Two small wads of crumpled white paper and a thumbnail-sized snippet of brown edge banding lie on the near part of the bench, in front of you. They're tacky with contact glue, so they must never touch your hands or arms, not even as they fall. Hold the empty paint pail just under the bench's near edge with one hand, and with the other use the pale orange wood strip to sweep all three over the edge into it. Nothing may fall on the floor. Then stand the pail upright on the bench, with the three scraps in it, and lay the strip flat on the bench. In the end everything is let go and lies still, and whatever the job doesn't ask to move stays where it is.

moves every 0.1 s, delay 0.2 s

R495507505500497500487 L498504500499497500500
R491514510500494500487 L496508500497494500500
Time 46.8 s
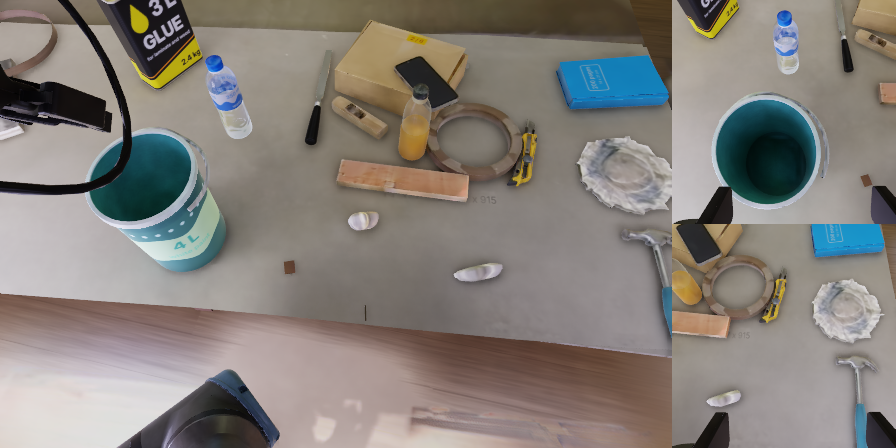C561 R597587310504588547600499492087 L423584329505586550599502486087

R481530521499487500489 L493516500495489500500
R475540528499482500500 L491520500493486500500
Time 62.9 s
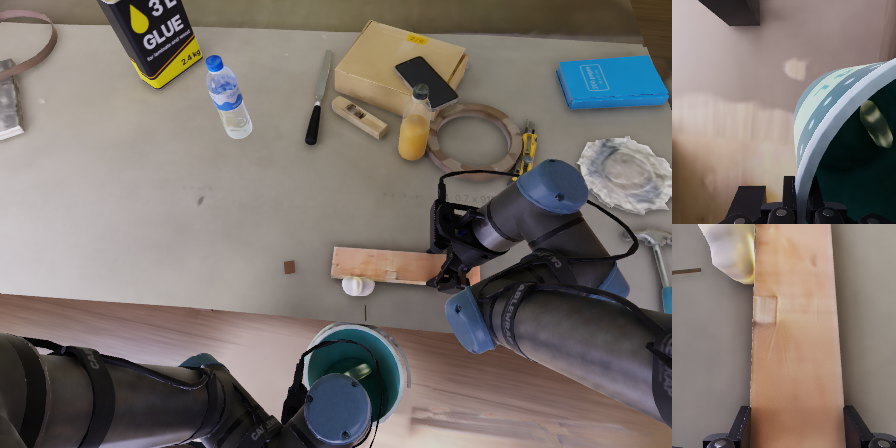C561 R535687323461592505511499599060 L495710258500600500510500599009

R496499468
R497499472
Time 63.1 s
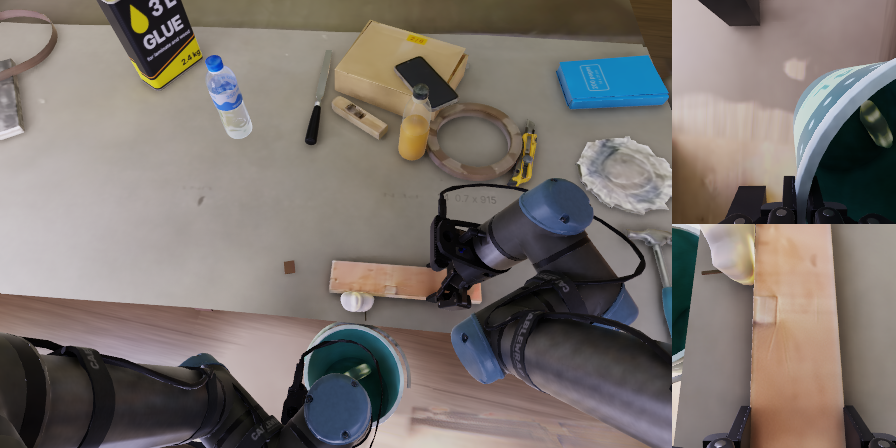C561 R534687315461592505511499599060 L495710258500600500510500599009

R497500476
R497500475
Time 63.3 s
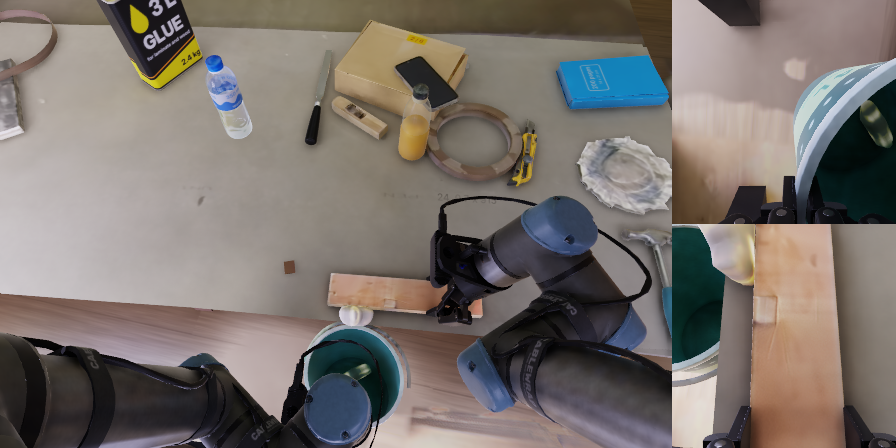C561 R534687310461592505511499599060 L495710258500600500510500599009

R497500477
R497499478
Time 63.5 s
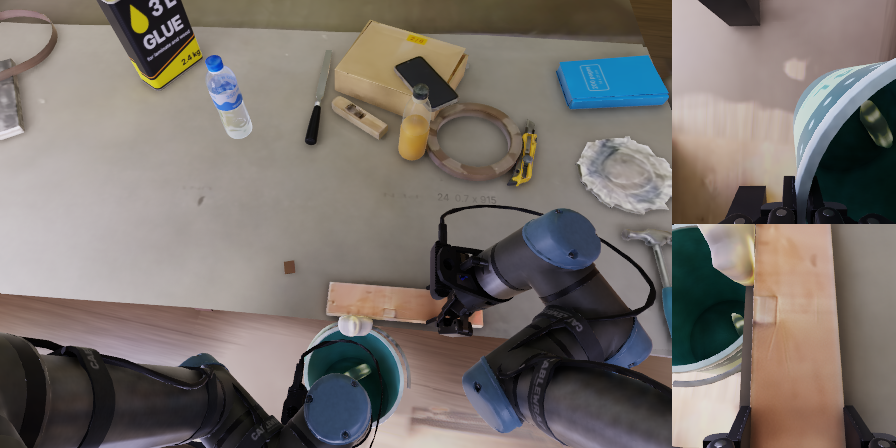C561 R533687305461592505511499599060 L495710258500600500510500599009

R499499487
R499499495
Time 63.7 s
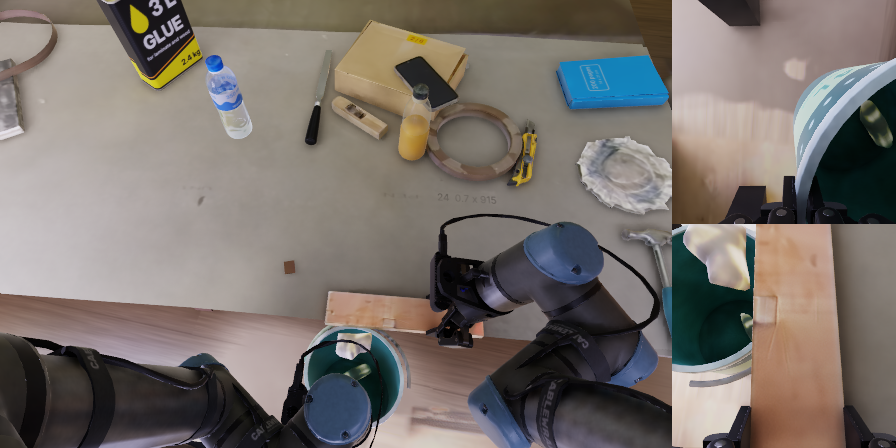C561 R533687301461592505511499599060 L495710258500600500510500599009

hold
hold
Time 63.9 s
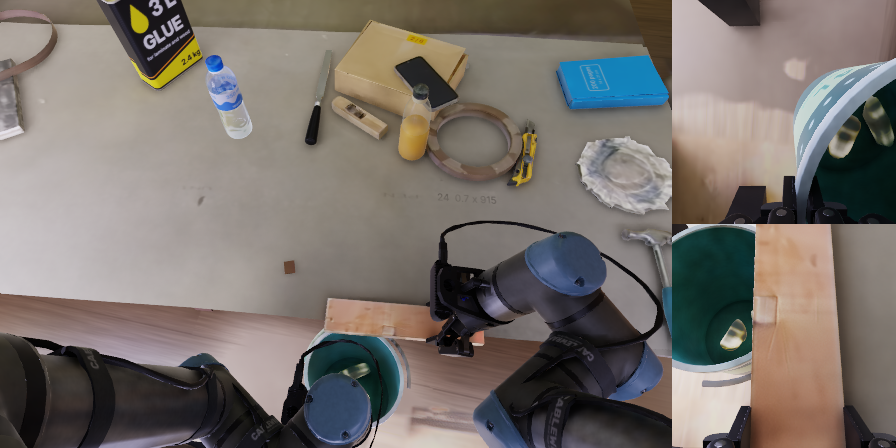C561 R532687298461592505511499599060 L495710258500600500510500599009

hold
hold
